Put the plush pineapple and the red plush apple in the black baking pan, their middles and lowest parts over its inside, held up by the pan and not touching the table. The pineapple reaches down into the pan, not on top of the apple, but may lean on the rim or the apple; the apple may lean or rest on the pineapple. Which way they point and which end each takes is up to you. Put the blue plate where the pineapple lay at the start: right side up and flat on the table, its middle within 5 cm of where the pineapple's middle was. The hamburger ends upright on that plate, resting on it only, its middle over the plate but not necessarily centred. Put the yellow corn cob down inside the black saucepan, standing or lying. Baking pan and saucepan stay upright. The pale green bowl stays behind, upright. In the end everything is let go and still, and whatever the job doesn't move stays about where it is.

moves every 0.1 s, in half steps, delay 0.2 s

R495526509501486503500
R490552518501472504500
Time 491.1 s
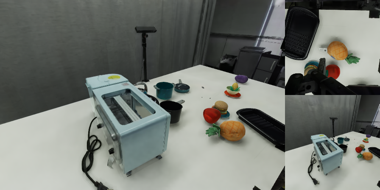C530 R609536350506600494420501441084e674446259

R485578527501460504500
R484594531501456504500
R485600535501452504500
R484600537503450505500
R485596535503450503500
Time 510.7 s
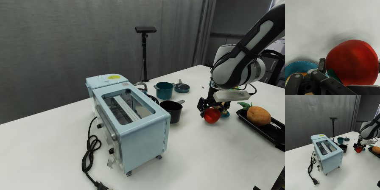C530 R589617392501600499400501492084e620467320

hold
hold
hold
hold
hold
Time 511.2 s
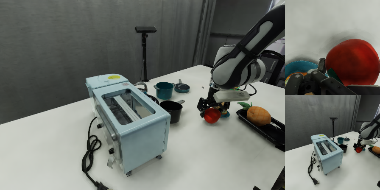C530 R589618392500600499400500492084e621467321

R501498498500500500460
R501498498500500500460
R501498498500500500460
R501498498500500500460
R501498498500500500460
R501498498500500500460
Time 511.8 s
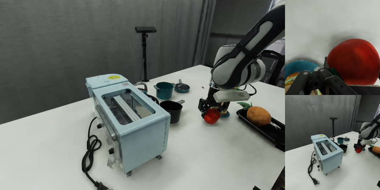C530 R589618392500600499400500492070e621467321

R501498498500500500460
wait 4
R501466498
R501434498
R516400490500496500490
R536374478499494497490
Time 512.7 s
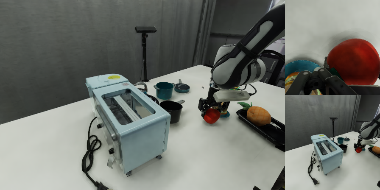C530 R589616392500600500400500492070e622466320

R562384463497494497490
R580404452497494497490
R583430449497494497490
R591452445497492497490
R593464445497492497490
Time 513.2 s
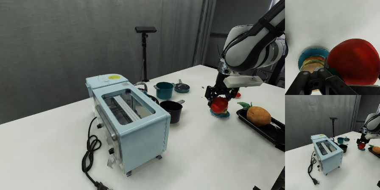C530 R595599391499600501401499489070e631456312

R589470451497492497490
R592474454499492497490
R595478457499492497490
R592480460501492498490
R592482462503494499490
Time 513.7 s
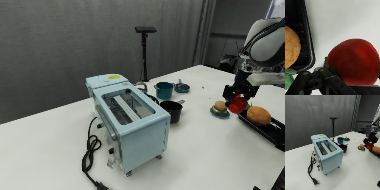C530 R610595383500600499401500486070e641449304

R594484463502494501490
R589486465504494501490
R591488466504492501490
R591492466504492501490
R586492466502492501490
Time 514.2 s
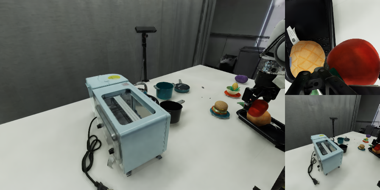C530 R627594375500600498402500483070e651446299

R588500467502492501490
R587506469502492501490
R584510472502494501490
R577528476503494499490
R567542481503494499490
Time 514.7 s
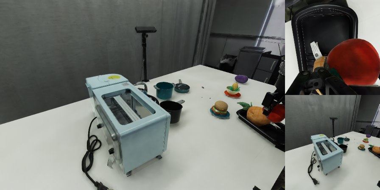C530 R642596368500600497402499479070e658444294

R557546486501494498490
R541554496
R529556507
R519554514
R510542516502496494490
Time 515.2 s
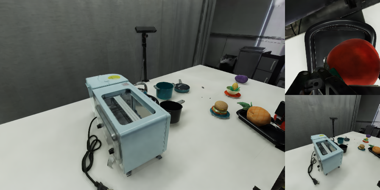C530 R651603362498600497403497476070e657445297

R507536519502496494490
R507530523
R509526526
R510524528
R510524528
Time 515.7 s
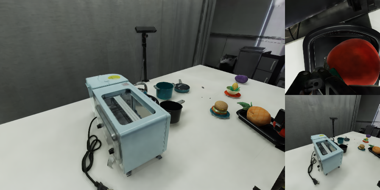C530 R652610361499600497403499475070e650448305

R509524526
R507522525
R505518525
R505512525
R503508524
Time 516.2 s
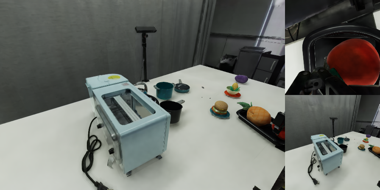C530 R653614361500600497403499475070e647450309

R503504524
R503502524
R503502524
R502504520
R502504513
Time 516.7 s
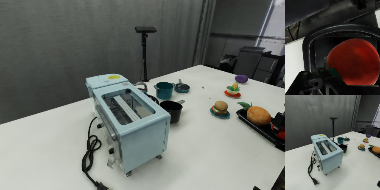C530 R653614362500600498403500475070e647451311

R501504504
hold
hold
hold
hold
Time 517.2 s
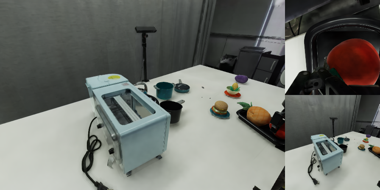C530 R653615364501600498403500474070e646452313

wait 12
R499498497500500500514
R499498497500500500514
R501498498500500500514
R501500496500500500508
hold
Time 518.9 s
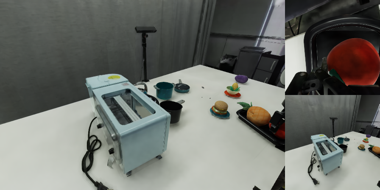C530 R653615365500600498403500474079e646452312

hold
hold
hold
hold
hold
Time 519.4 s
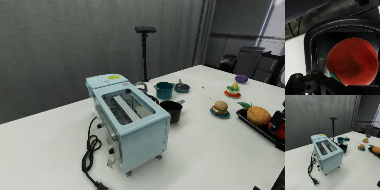C530 R653615364500600498403500474084e647451311

hold
R499468502
R499436502
R496400501
R487374496
R484370518500504506500
R489374543502506507500
R495404568503504505500
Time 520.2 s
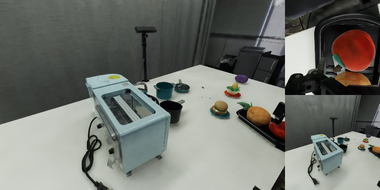C530 R655603367503600499404503473084e654447301

R504432585
R513458586
R515478593494500494500
R513492598494500494500
R515500599494498492500
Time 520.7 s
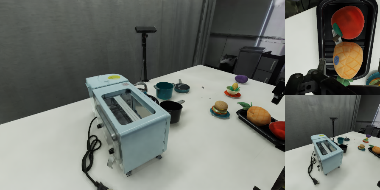C530 R653586378497600503403498475084e665444290

R515506605493498489500
R514510609493498489500
R513510605493498489500
R510512608493496489500
R507514609494496492500
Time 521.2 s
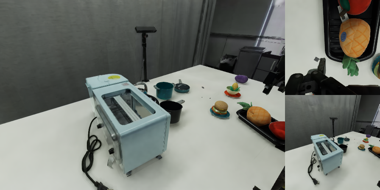C530 R654584394496600503403497476084e657446300

R507514605494496492500
R510516606494496492500
R512518609492498493500
R509518604494498494500
R506518607494498494500
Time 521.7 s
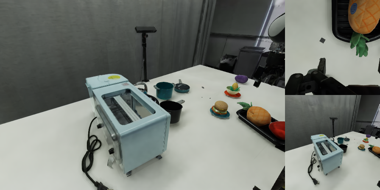C530 R654583411498600503403498476084e647451311

R505520609494496494500
R503520604493496496500
R502522608493496496500
R501524609493496496500
R500526605493496496500
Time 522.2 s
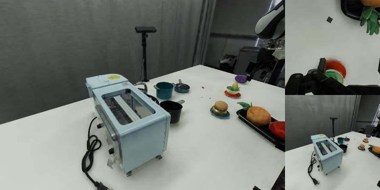C530 R656583427499600503403499476084e643459323

R498530606492496498500
R497532602492498498500
R497534596494498498500
R497534577494496498500
R494538565494496498500
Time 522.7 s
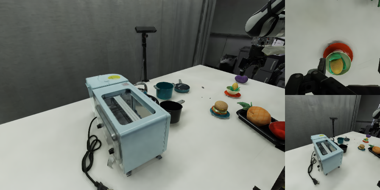C530 R657582444499600503403500476084e641468334

R493538554494496498500
R491538548494496498500
R491536541494498498500
R491536535
R490534531
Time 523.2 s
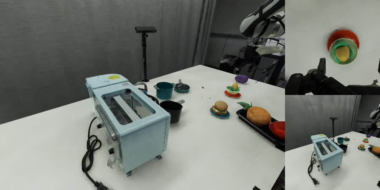C530 R658584454500600503403500475084e642476341

R490534526
R490534526
R488534524496498499500
R488532519
R488532513
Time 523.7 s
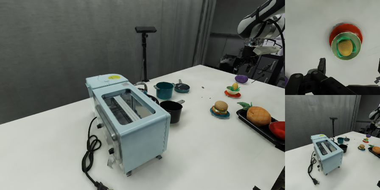C530 R658586459500600503403501475084e642480344

R487530508
R487528507
R488528505
R488528505
R491526503
